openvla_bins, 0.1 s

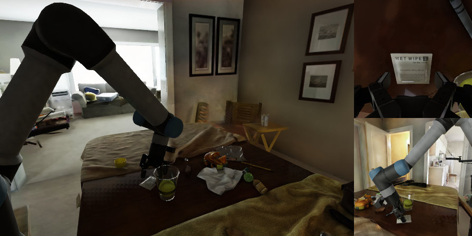R -118 268 758, -24 96 -15, 85 13 -51, 75. Camera 478, -1 -96 -26

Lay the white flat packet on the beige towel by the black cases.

128 128 128 128 128 128 226
